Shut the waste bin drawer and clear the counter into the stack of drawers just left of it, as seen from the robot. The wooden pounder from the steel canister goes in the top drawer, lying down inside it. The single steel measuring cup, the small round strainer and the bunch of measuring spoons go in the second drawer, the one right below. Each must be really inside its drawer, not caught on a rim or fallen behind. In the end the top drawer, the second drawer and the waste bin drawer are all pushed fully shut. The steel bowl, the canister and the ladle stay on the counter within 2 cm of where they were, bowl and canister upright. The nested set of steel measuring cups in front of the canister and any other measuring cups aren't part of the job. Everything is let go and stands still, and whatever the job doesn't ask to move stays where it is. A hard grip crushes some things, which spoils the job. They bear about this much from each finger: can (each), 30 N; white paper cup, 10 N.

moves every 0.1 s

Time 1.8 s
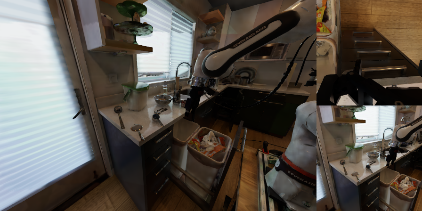C521 R547567385483598490437482425088e644457321

R514502501500500499460
R529504503501500499460
R554507506501500498460
R575507508502500497461
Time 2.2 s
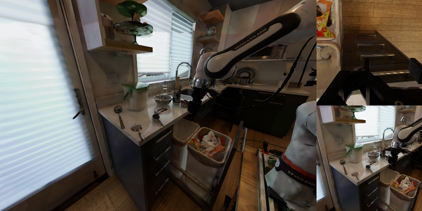C521 R554569387485598490435483426060e647457319

R591506508503500497471
R598506505503500497481
R599505502503499498491
R598506501503499498500
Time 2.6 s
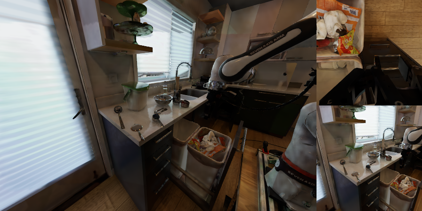C521 R581573391489599492433487427036e657459311

R597506500503499498500
R596507500503499498500
R595507501503499498500
R594508501503499498500
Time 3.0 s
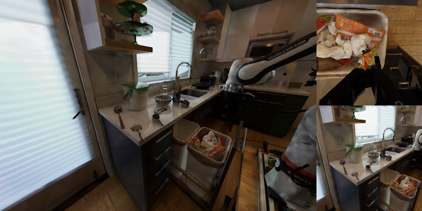C521 R605576393492599494432490427036e664463300

R593508501503499498500
R592508502503499497500
R591508502502498497500
R591509503502498497500
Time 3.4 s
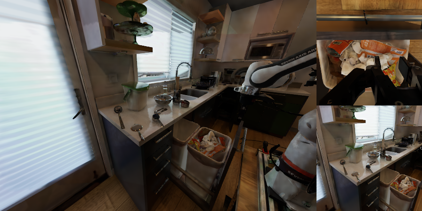C521 R633579395495600497431494427036e664466290

R590510503502499497500
R590511505502499497500
R580518507502499497500
R571525510502499497500
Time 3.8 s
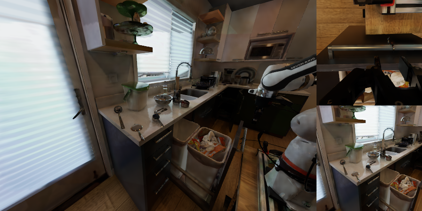C521 R661583396497600499431497428036e661466289

R554535510501499496500
R542542510500498496500
R529552508500498496500
R521559507500498497500
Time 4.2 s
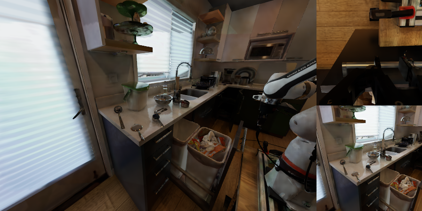C521 R671595398498600501430499428036e660462302

R513564506499498497500
R508567504499498497500
R504555507498498497500
R504543508498498496500
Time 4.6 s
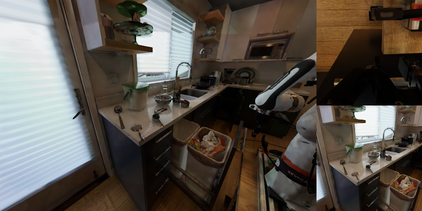C521 R670610398496600501430498428036e657458324

R503528512499498496500
R502517516500498496500
R505508515501498496500
R507503512501498497500
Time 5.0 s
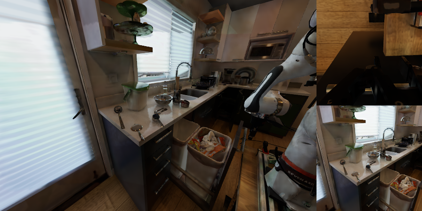C521 R668618400499600498431498428036e648459340

R508500509
R507498507
R506497507
R505497506
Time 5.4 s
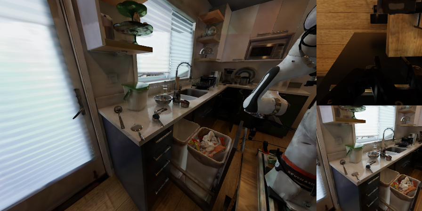C521 R669618401500600498431499427036e647459342

R504498505
R502499503
hold
hold
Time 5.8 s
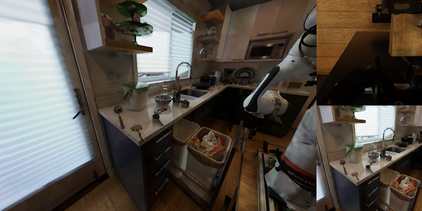C521 R670618402500600500432500427036e647459342

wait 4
R497500502
R494500505
R492500507
R491500509
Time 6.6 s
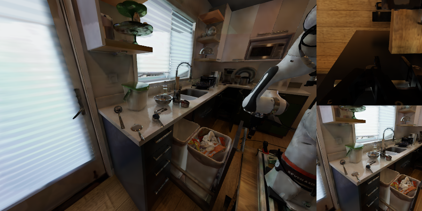C521 R669618403500600500432500427036e647460342

R490500510
R490501510
R489501509
R487500511
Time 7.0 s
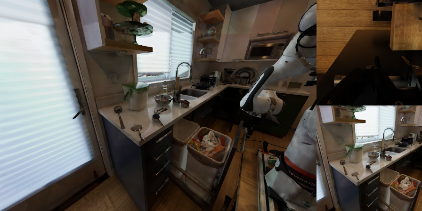C521 R668618404500600500432500427036e644460344

R484499514
R481498517
R475497522
R470496527
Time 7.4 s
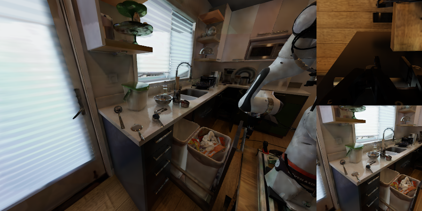C521 R668619405502600499431500427036e642461346

R461495534
R454494539502499503500
R444494547503500506500
R437493554504500509500
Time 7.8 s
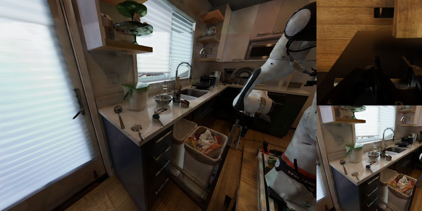C521 R663619410501600500431501427036e638462349

R431493558504499510500
R429493559504499511500
R428493559503499512500
R429493558503499513500
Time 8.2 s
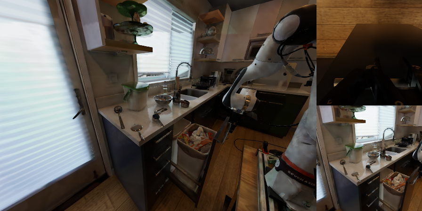C521 R648619424494600505431500427036e631465355

R430492556503499514500
R431492555503499515500
R431492554503499515500
R431492554503499515500
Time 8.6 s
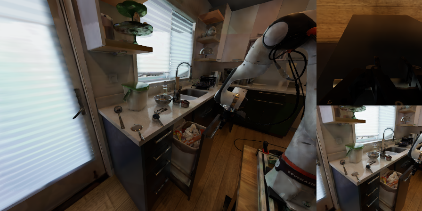C521 R636620434487599508432497427036e627467359

R430492555503500515500
R429491556504500515500
R428491557504500515500
R427491557504499515500
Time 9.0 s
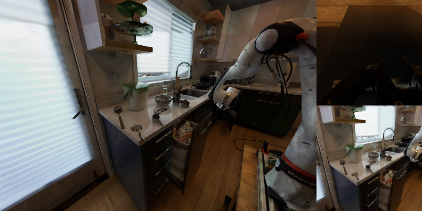C521 R621620447477597512432493427036e623472364

R426491557504499515500
R425491557504499516500
R428491555503499514500
R431491551502499513500
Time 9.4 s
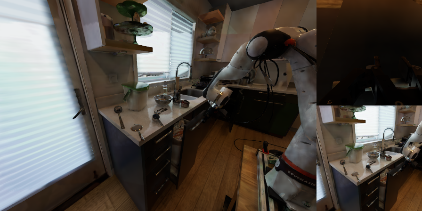C521 R608619459469594516434491426036e620476370

R436491547501500511500
R439491543500501509500
R442491540499501508500
R443490540499501507500
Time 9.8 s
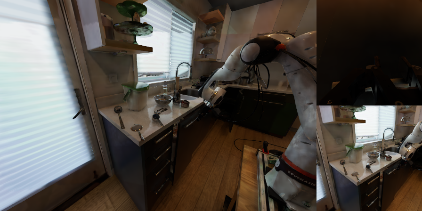C521 R599620467466593517435490425036e617480373

R447490536498501506500
R451489533498501505500
R456489528498501505500
R461489523498501505500
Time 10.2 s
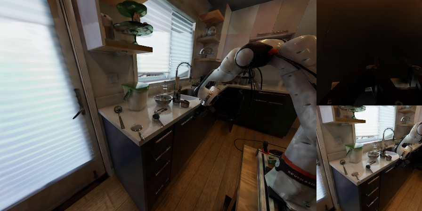C521 R591619474465592517435489425036e614484376

R467489519498501504500
R467488519498501505500
R464487522498501505500
R461487525499501505500
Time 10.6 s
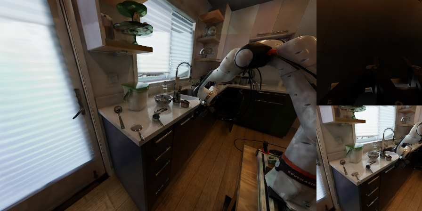C521 R591619475465592516435488425036e614485376

R461487526499501505500
R461487526500500505500
R461487526500500505500
R461487526500500505500
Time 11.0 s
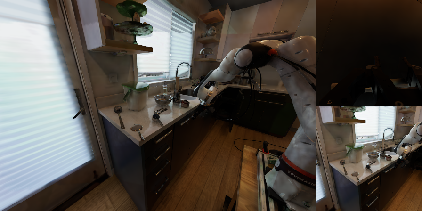C521 R591619474465592516434488425036e614485376

R461487526500500505500
R461487526501500505500
R461487526501500505500
R461487526501501505500
R484487501500500502500
R508488475500500500500
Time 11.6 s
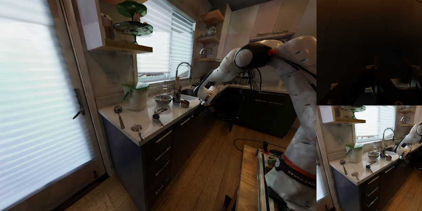C521 R591619474465593515434488425036e614484375

R510479456499501501500
R511471437497503503500
R495469427491507510500
R479470424487511515500
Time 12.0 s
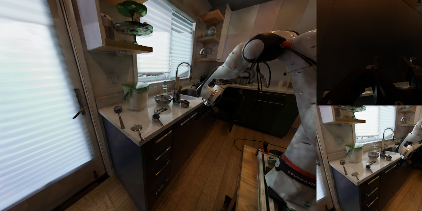C521 R593616465465592515432486428036e617478370

R462475423481515521500
R451480424476519524500
R445482427474521526500
R444483430473522527500
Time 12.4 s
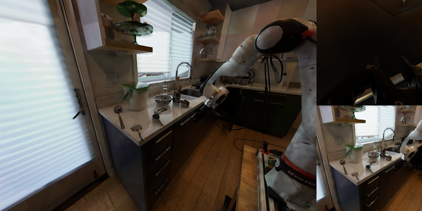C521 R582612446448585506428459444036e620472363

R444483432473522527500
R446482433472522527500
R447481434472522527500
R447480435472522527500
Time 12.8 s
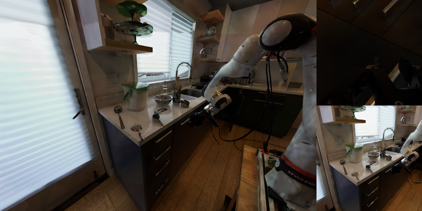C521 R563610426426567501435428478036e620470360

R447480437473521527500
R447480439474520526500
R452482447478517522500
R457485454481513518500
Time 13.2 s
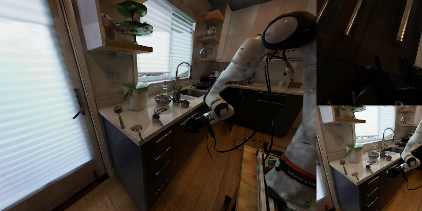C521 R549609412413550504450413504036e619470359

R459489461484510514500
R460492466486508512500
R458495468488506511500
R457498469489505510500
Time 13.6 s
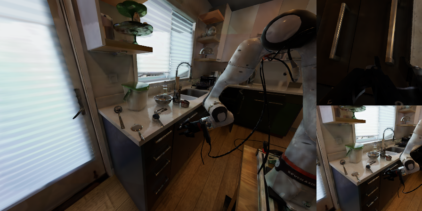C521 R537607403409541508461410517036e616471359

R460499472490504509500
R463500475491504508500
R473498484493502506500
R482497491495501505500
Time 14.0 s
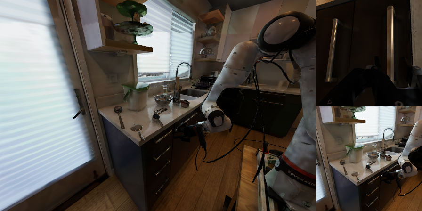C521 R528609395407536510467409525036e611473359

R489495497497500504500
R493494499497500504500
R493493498497500504500
R494493498497500504500
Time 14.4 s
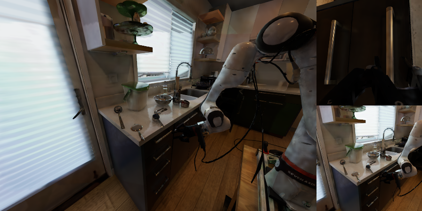C521 R526609395407535510468409526036e610473359

R495495498497500503500
R496496498497500502500
R498498499
hold
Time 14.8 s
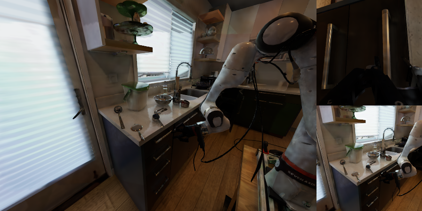C521 R525608394406533509470409528036e610473359

hold
hold
hold
hold
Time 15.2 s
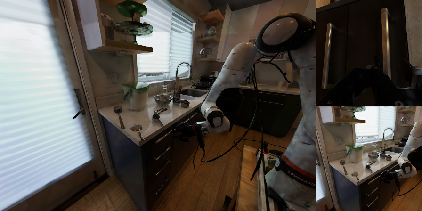C521 R525608395406533509470409528036e610473360

hold
R489502500
R478504502
R471507502
R470510503
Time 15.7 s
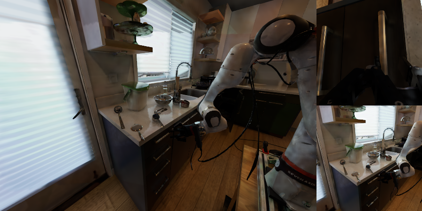C521 R520607395405531508472408528036e609475361

R472514503
R474516504500502497500
R481514503500502497500
R489511503501502496500
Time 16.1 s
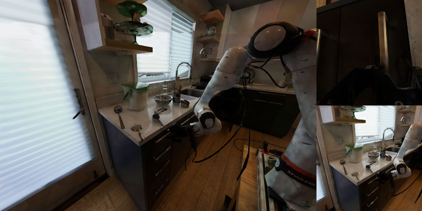C521 R513609395405530507473408528036e606478363

R495509502501502496500
R498506502501502496500
R499505502501502496500
R499505501501501496500
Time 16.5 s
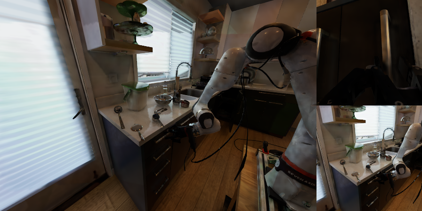C521 R513610396405531508472408529036e605479363

R499503500501501497500
hold
hold
R502500501
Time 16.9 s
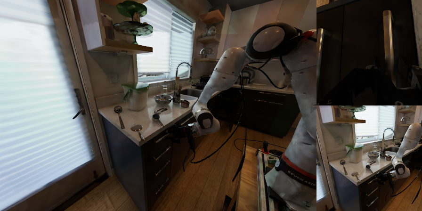C521 R512611395406533508470409529036e604479362

R502499502
R502499502
R501498501
hold
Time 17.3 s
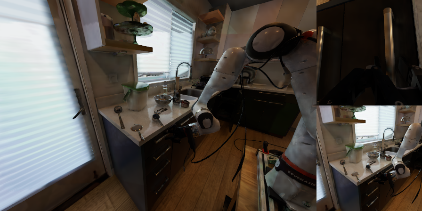C521 R512612396406534509470409529036e604479362

R500498499
R500498499
hold
hold
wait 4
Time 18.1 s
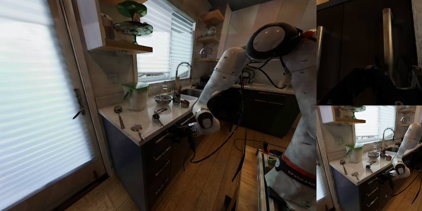C521 R512611396406533509470409528036e604479362

R501500499500500500464
R501500499500500500464
R501500499500500500467
R502500498500500500477
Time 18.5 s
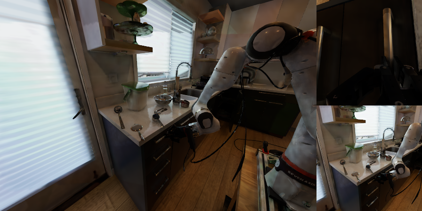C521 R512611396406534509470409528015e604479362

R501500498500500500485
R502500498500500500485
R513500487496500496485
R525500476493500492490
R542501461487500487490
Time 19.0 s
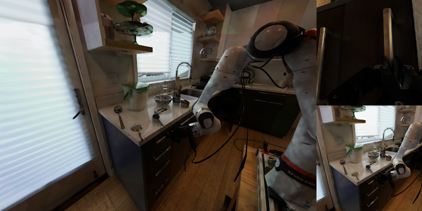C521 R514611394407536508468410530015e605477360

R555501448482500482490
R565502439480499479490
R570502434478499478490
R572502433478499477490
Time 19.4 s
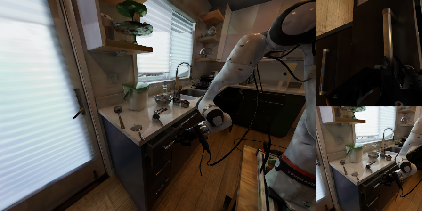C521 R529611381415552502454423544015e612469350

R571502433478499477490
R570502434479499477490
R569503434479500477490
R560503443482500480490
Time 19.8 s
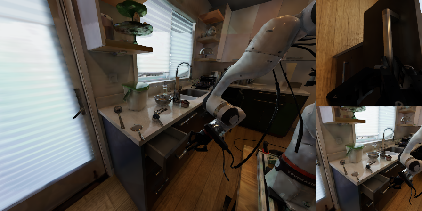C521 R544611366425565491442440555014e620462339

R552503450484500483490
R536503465489500488490
R522502478493500492490
R512502488496500494490
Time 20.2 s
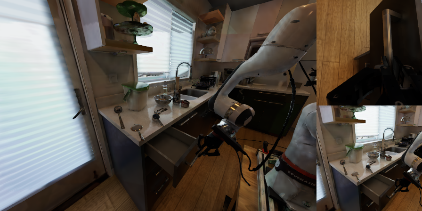C521 R556611355433572484436454561014e626459331

R506502493497500496490
R503502495497499496490
R503502496497499497490
R502502496498500497490
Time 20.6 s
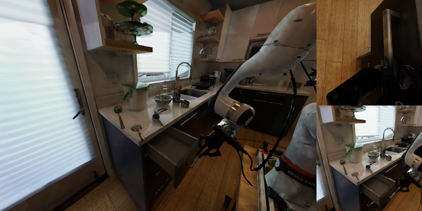C521 R557611355434573482434456561014e627459330

R501502497
R501502498
R501502498
R500502498
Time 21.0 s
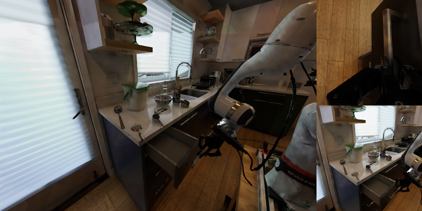C521 R557611354435574482434457562014e627459329

R500502498
R500502498
R500502498499499500518
R500502498499499500518
